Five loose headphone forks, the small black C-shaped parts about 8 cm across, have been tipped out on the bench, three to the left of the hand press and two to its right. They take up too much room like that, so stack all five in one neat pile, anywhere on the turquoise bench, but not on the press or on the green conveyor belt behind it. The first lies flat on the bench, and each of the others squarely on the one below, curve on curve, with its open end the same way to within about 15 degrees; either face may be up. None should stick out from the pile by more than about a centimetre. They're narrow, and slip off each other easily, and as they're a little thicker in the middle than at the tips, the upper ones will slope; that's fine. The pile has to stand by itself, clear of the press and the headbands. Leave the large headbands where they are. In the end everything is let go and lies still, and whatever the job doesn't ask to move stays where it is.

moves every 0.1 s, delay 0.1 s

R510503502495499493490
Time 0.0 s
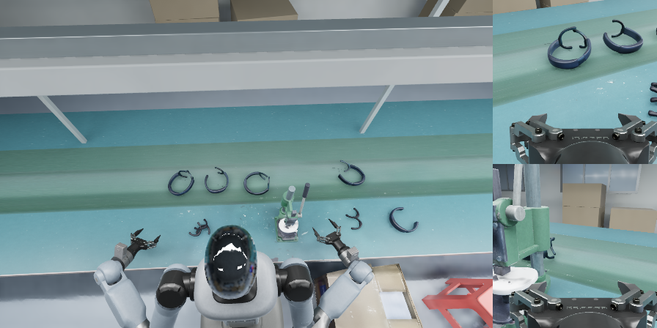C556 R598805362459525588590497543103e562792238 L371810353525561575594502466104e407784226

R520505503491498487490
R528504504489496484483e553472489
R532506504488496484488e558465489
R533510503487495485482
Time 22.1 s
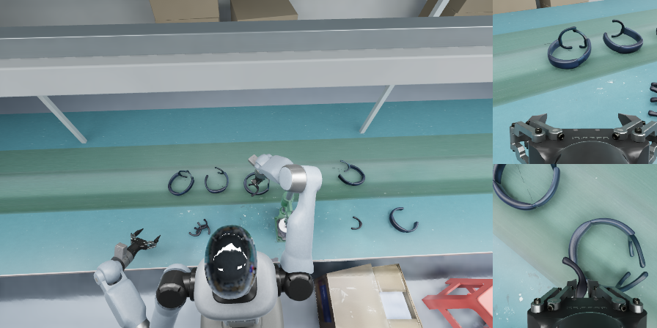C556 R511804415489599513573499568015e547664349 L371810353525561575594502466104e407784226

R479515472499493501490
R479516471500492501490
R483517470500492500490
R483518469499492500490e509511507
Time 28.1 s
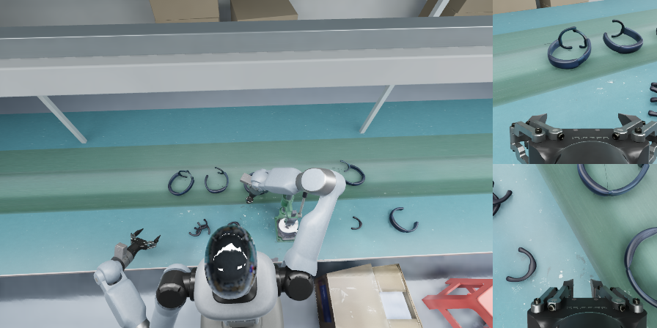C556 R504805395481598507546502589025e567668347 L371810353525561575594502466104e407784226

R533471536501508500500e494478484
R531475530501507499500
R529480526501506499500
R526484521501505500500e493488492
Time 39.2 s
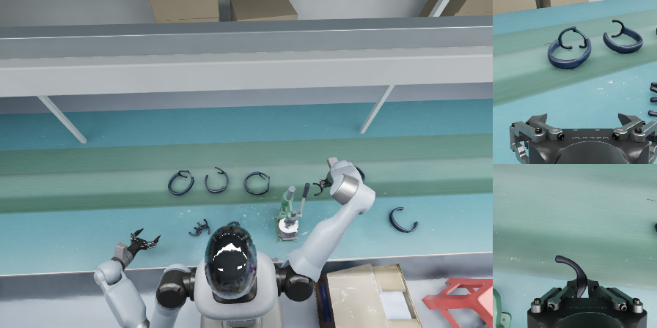C556 R608798410498598520599499516016e583663334 L371810353525561575594502466104e407784226

R472487516500496499490
R473487516500497500490e472494510
R473488515500496500490e469494511
R474488513500496499490
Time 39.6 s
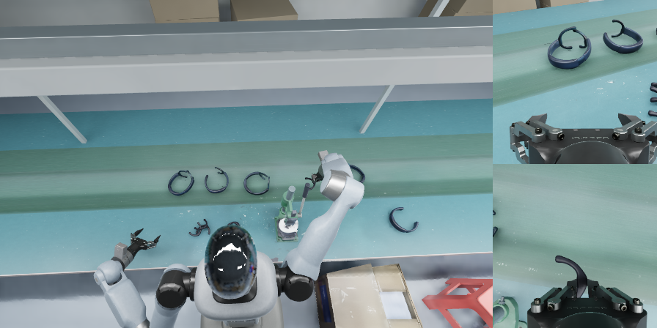C556 R595792418497598520598498522016e573660337 L371810353525561575594502466104e407784226

R474489512500497499490
R470489513500496499490
R469489513500496499490e475496506
R470491511500496500490e476497505
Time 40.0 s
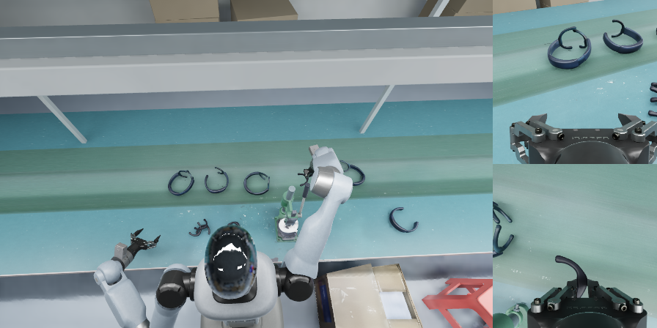C556 R585788423497598520596498526016e566659340 L371810353525561575594502466104e407784226

R470492508500496499490
R469493507500496499490
R467493507500496500490
R468494504500496500490
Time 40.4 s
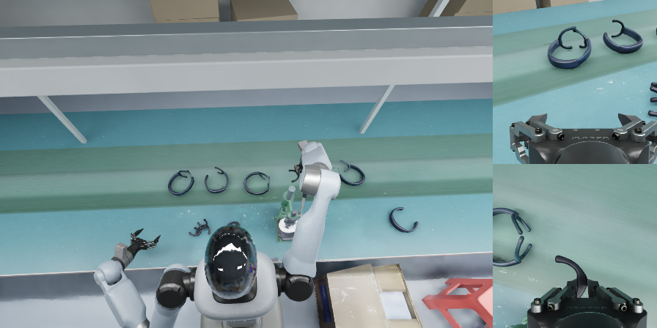C556 R571785427496598520595497532016e557657341 L371810353525561575594502466104e407784226

R466495503500496499490
R472497501500497499490
R474498498500496500490e499498498
R472499496499495500490e502498497
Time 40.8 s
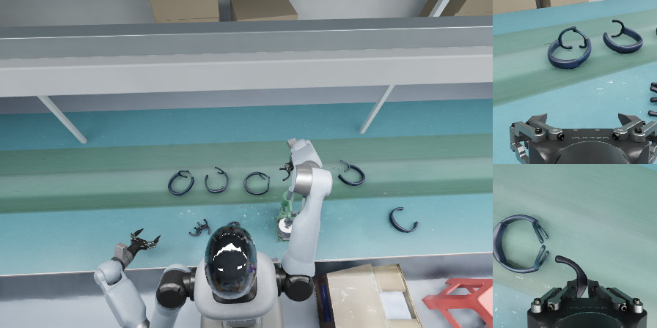C556 R559784429496598520593496537016e551657342 L371810353525561575594502466104e407784226

R465502493499494500490
R467504492500494499490
R468507488500494499490
R469508486500494500490e503497497
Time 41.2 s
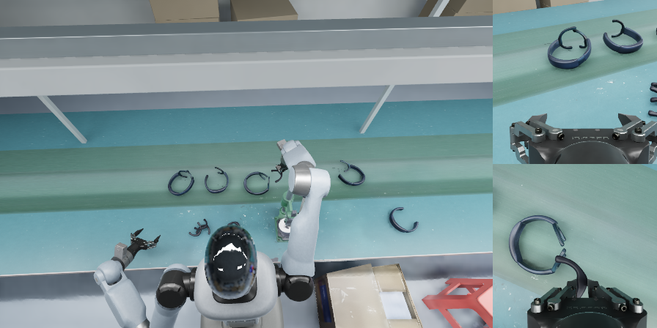C556 R546785427495598519589496545015e550656341 L371810353525561575594502466104e407784226

R471510482500494500490e509498497
R473512480500495500490
R474514479500494500490
R475515478499494499490e505501501
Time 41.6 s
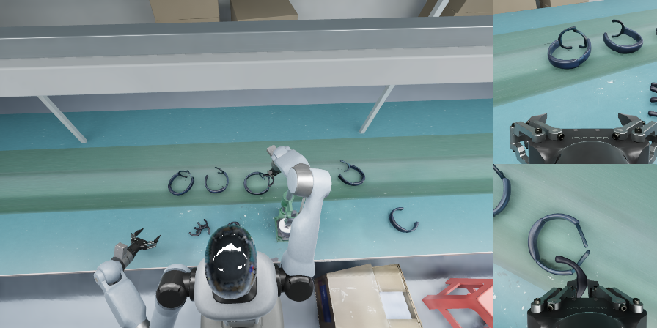C556 R534790421494598519585495552015e550655341 L371810353525561575594502466104e407784226

R478516477499494499490e510503502
R477518476499494500490
R480520474499494500490
R481520473500494500490e508505504
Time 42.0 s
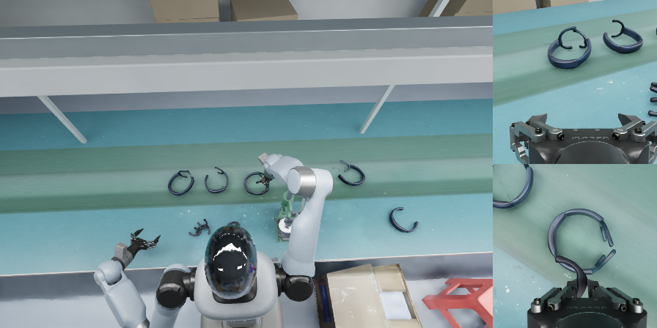C556 R525796413493598519581495559015e551656341 L371810353525561575594502466104e407784226

R482520473500495499490e514507506
R482520472499495500490
R482520472499494500490
R485521472499494499490
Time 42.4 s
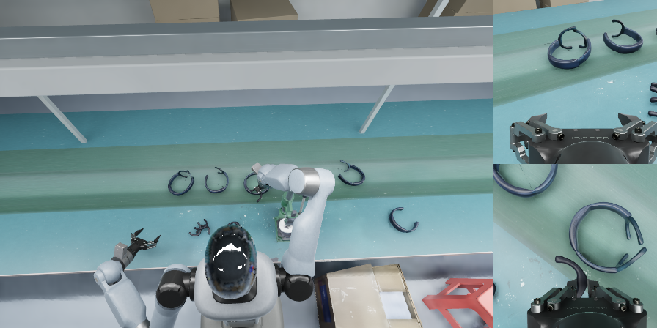C556 R517803405492598519577494564015e554659344 L371810353525561575594502466104e407784226

R484522472499493499490e512514511
R485521472500493499490e518517512
R485521471499495500490
R483521471499494500490
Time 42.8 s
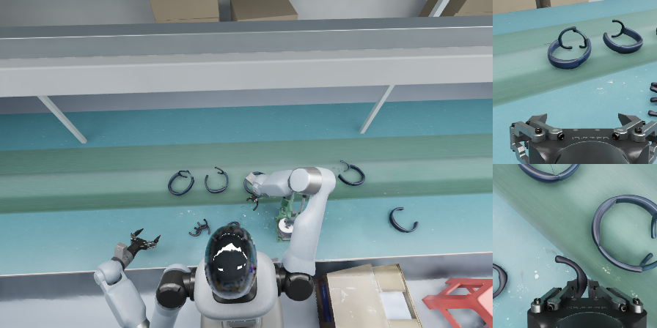C556 R512810396492598519572493569015e556663347 L371810353525561575594502466104e407784226

R485521473499494500490e505518512
R485521472500494500490e510521514
R491513481499497500490
R491511482499496500490
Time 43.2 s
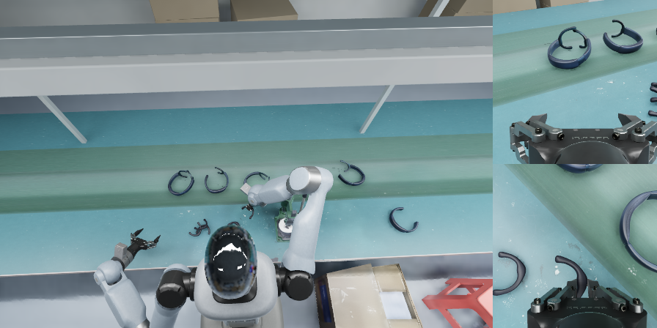C556 R505819386490598518566493575015e557670352 L371810353525561575594502466104e407784226

R491511486500496500490e506515508
R491512483500496499490e510518510
R494510485499496500490
R494508487499496500490
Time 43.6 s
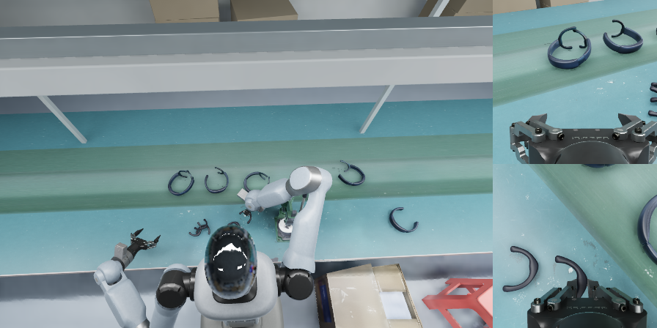C556 R501823382490598518562492578015e559675355 L371810353525561575594502466104e407784226

R496507490500497500490
R495505492e507511505
R498503494e511511504
R498503494499498500490
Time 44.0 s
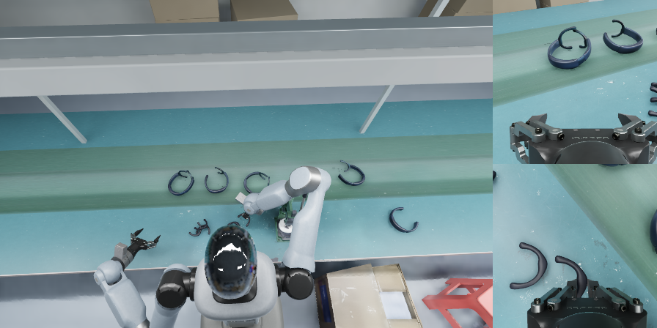C556 R500825380489598518560492580015e559678356 L371810353525561575594502466104e407784226

R498503495500497500490
R497504494500497500490
R497505493500497499490
R498503495e505508503
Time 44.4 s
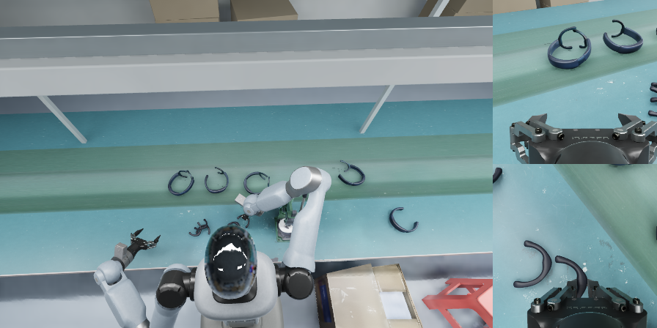C556 R499826378489598517557492582015e560680357 L371810353525561575594502466104e407784226

R499501497e508507502
R501500498
hold
hold
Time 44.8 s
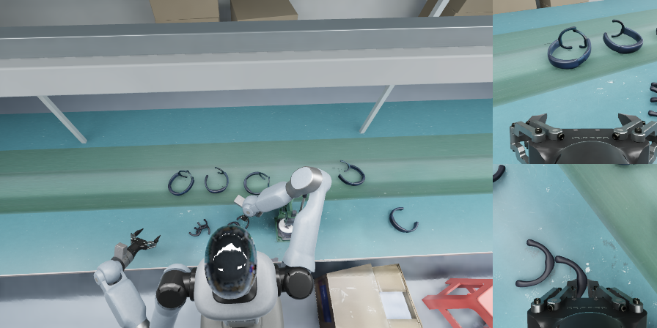C556 R498826377489598517557492582015e561682358 L371810353525561575594502466104e407784226

hold
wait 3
R487500494500501501490
R476500489
R479501489500500502490
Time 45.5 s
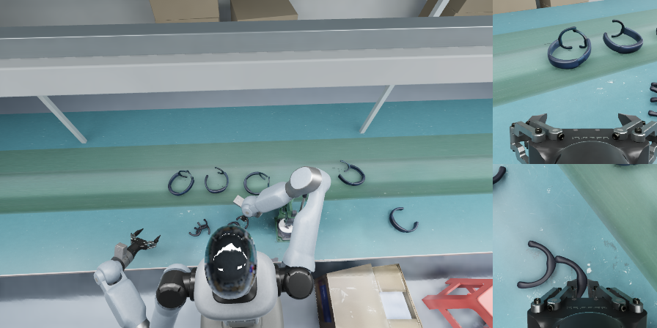C556 R496826376489598518557492582015e560682358 L371810353525561575594502466104e407784226

R484502491500501502490e500513506
R485502491e502516507
R482501488499502501490
R486501492
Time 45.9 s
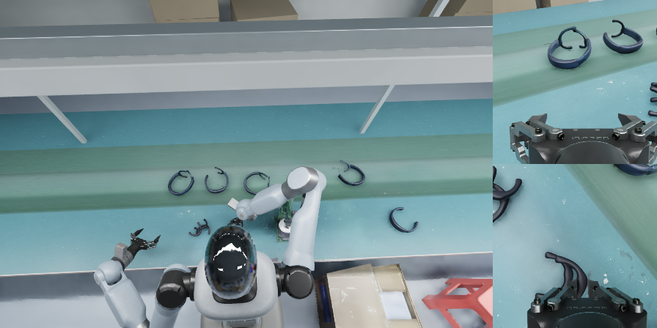C556 R489826373488598518559492581015e558686360 L371810353525561575594502466104e407784226

R491501495
R495504498e506514504
R496507499e508518505
R496509498
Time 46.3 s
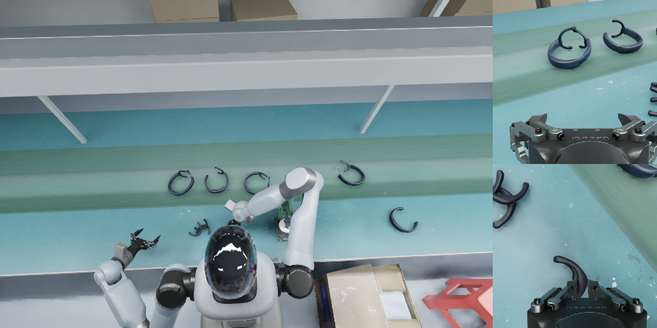C556 R485828371488598518559493580015e557690362 L371810353525561575594502466104e407784226

R496507500
R497504501
R498504501e505510502
R499506501e507513503
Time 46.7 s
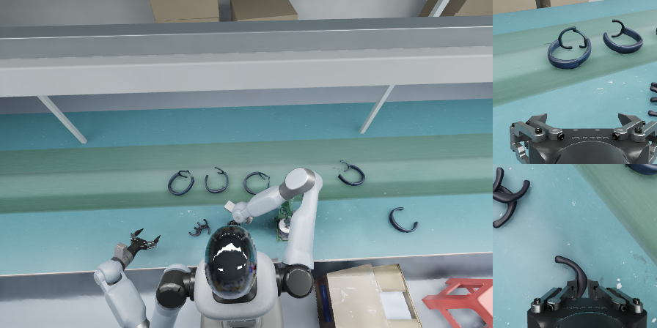C556 R484829371488598518559492580015e558693363 L371810353525561575594502466104e407784226

R500506500
R499503501500501501514
R499501502500501501511
R499501501500501501509
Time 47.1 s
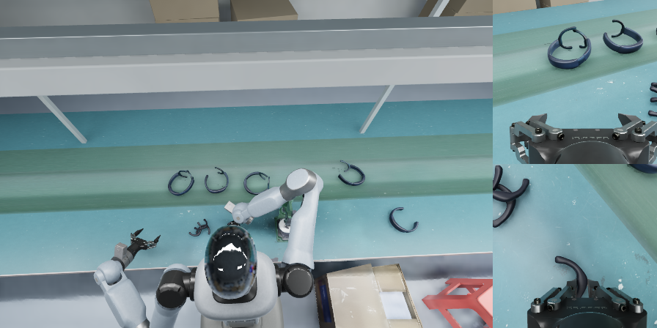C556 R485831371487598518559493580024e559696363 L371810353525561575594502466104e407784226

hold
hold
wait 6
R500490500 L503501501499505507493
R500479500 L506502502498509513493
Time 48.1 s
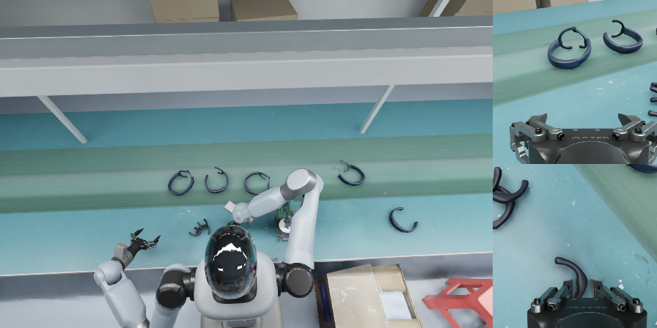C556 R484830371487597518560494580025e561695363 L370811353525562575593506464102e406783225

R505470505503500500500 L509501503497510514488
R511468509505500500500 L509501502498509512492e481480489
R514469510506500500500 L509500503498509510495e481479489
R515470512506500499500 L510503501497509509492
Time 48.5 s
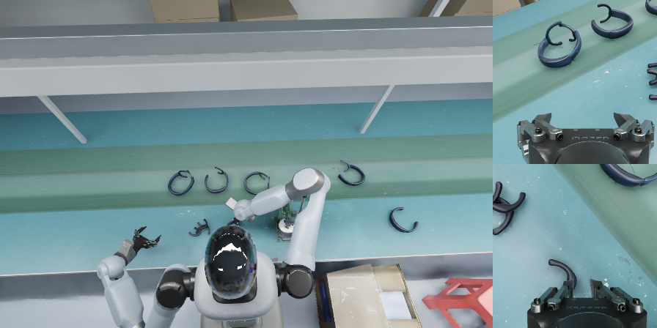C556 R488818375487596524561489579025e565687358 L373811354523568570585520452091e401778223

R516471513505500499500 L509502503498508510493
R517471515505500499500e512469480 L510502502498508510494
R513480510504500500500e503472484 L508500502499506506500
R514480511504500499500 L508500502499506506493
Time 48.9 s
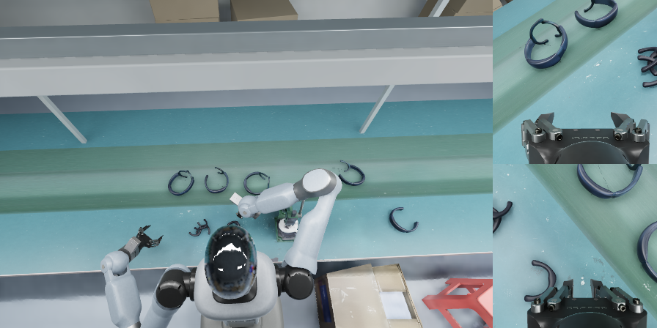C556 R493807381487594531561483577025e571678352 L377811355521572566577529444085e396774222

R517477512504499498500 L508502502498508508493e486488498
R518471517505500499500 L510502503498509509494e483486499
R513481510e501476482 L507502502498506506500
R514482510502500499500e497473481 L508502502498506505493
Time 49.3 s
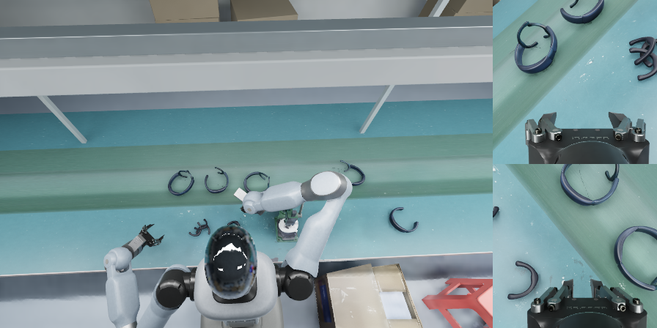C556 R499798386488593535561479576025e575670345 L379812356520575563568536436078e391770222

R518478514503500498500 L508501502498508507493
R521473519504501498500 L510501502498510509495
R514482512e499480481 L508501501498507506500
R515483514502501499500e495478480 L509502502498507506493
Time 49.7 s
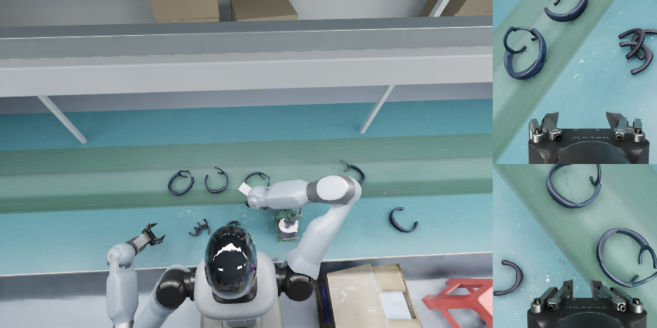C556 R505790391490592539561475575025e577662337 L382812356518578559557541429072e386767223

R521480519503500498500 L509503502497509508493
R523478522503501498500 L511502503498510508494
R522482521e497482480 L512502503497512509491
R522483522501501499500e490479480 L514503503496515511493
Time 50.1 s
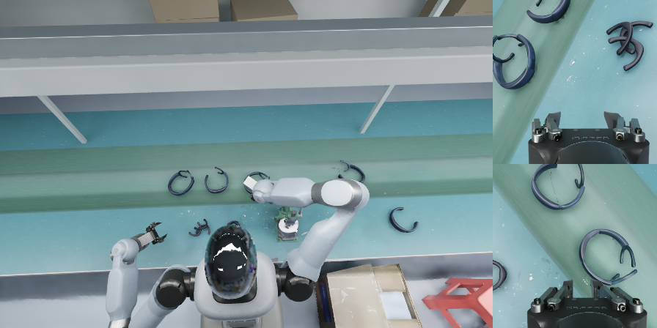C556 R513783397491591540560473575025e577656330 L385814357516583554542544421064e380763227

R526484526502501498500 L516502504496516512488
R526487525500501498500 L516503504496516511492
R527492524498501499500e493492493 L516503504495517511488
R526493526497501500500e487490495 L515503504495517511492
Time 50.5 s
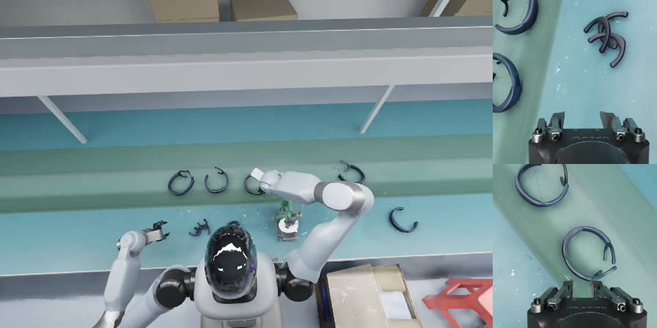C556 R522779406492592539560473575025e576653326 L391815359513588546515544411051e370756234

R529495528496501499500 L515502504496517510488
R528497528496501500500 L515503504496517509492
R527500526494501501500e488501509 L514503504495517509488e473469532
R526501524493501501500e480499511 L514503504495517509491e473465536
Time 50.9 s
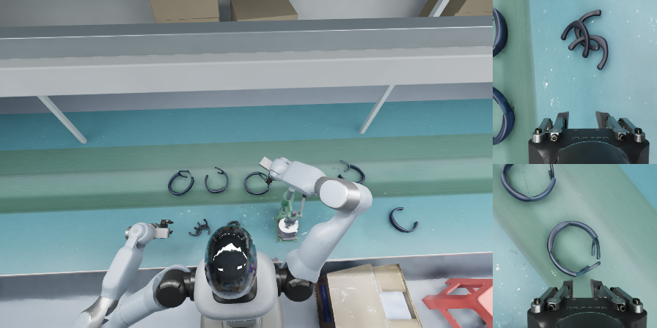C556 R533778414491594532560480577025e573652328 L397815361511592538487539409038e359746246

R524499524494500500500 L514503503495518509488
R521500520493500501500 L514504503494518508492
R516500516492500502500e486507515 L512503505494517507495
R514499514492500502500e482506516 L509503504495517507500
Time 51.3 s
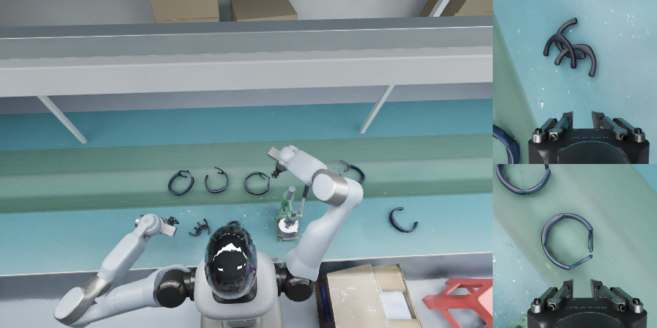C556 R540778421488597521559490580025e569654333 L403817362508595529460529413027e351730263

R509499510496500501500 L508503503495518507500
R506499506 L508503502494518507500
L507502503494518507500
Re490497500 L506503501494517506500
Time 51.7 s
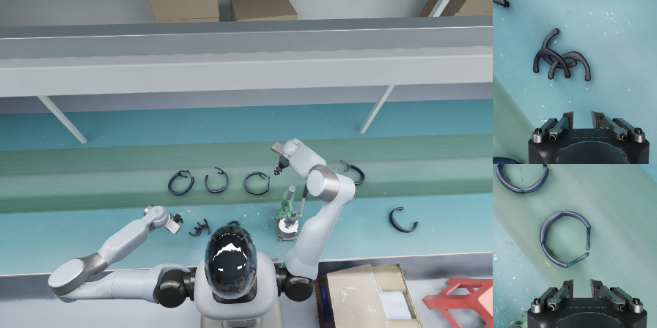C556 R542778424487597518559494580025e565655336 L407817363505598521439520424027e349714279

Re489496500 L505503501493517505500
L505502502494516504500
L502501503497510503500
L502502501496511502500
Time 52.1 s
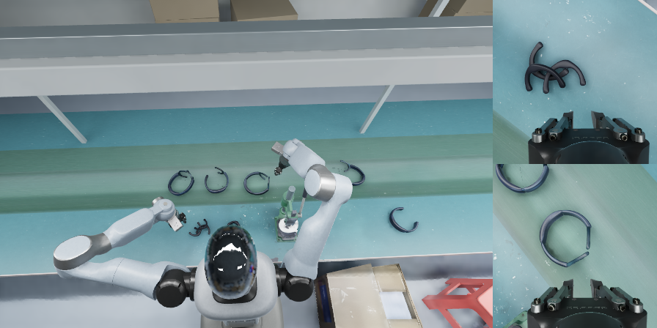C556 R543778423487598518559494580025e563654336 L410818363502599512421509439027e353701296

L504502502494515503500
L502500504496510502500
L502501502496511502500
L503502501494516502500
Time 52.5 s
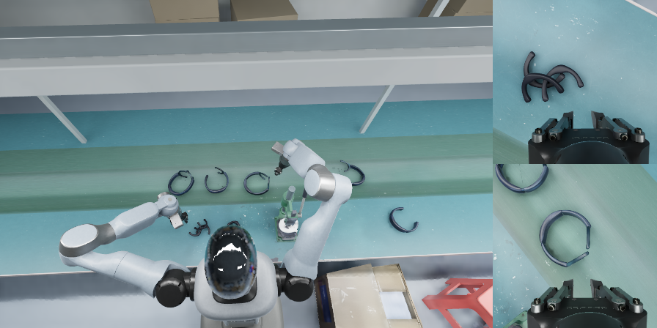C556 R543778423487598518560494580025e563654336 L411819363501600505411503454027e357696304

L502500503497511502500
L499500503
hold
hold
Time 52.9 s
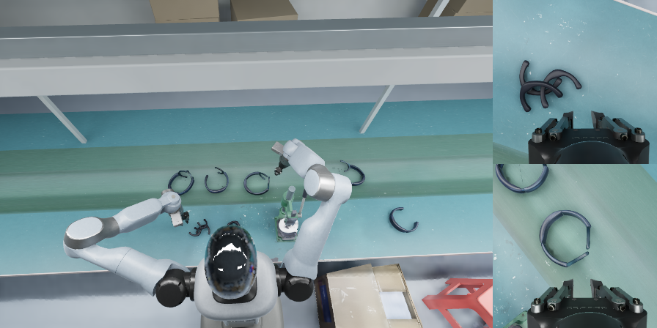C556 R543778423487598518560494580025e563654336 L412819364499600502407500463027e359694309

hold
L504500500498507499500
L509499501496515498500
L513498504496518497500
L515498505497517497500
L517499504497517497500
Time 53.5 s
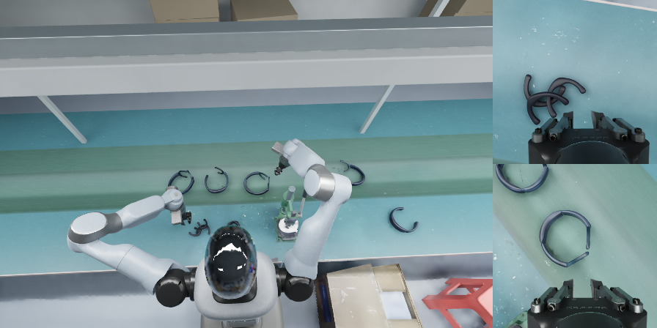C556 R543778423487598518560494580025e563654336 L416819363502600497402502483027e361693313

L519499504496517497500
L518501503496517496500
L517503504497517496500
L517506503497517496500e522486526
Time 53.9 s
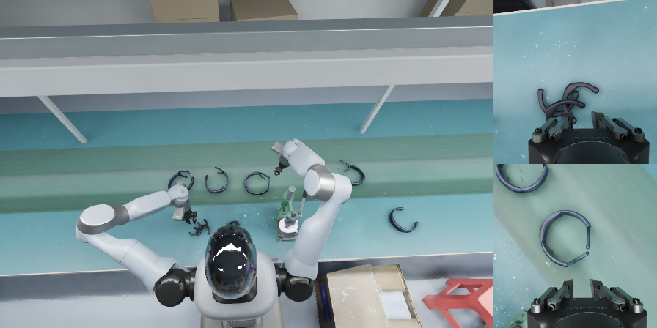C556 R543778423487598518560494580025e563654336 L424819364506599490401506508027e367691321

L518507503497518495500e545460537
L511506503497517496500
L505505504498516497500
L502504502499509498500e531482518
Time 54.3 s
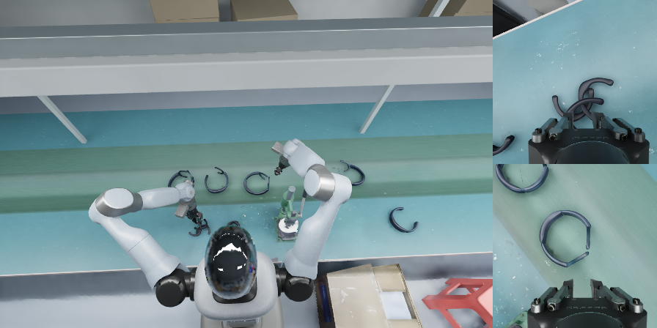C556 R543778423487598518560494580025e563654336 L432822364510598483408516535027e382681333

L503503501498510498500e523490514
L503503503498513497500
L504504502499509497500
L504503502499508497500e514497509
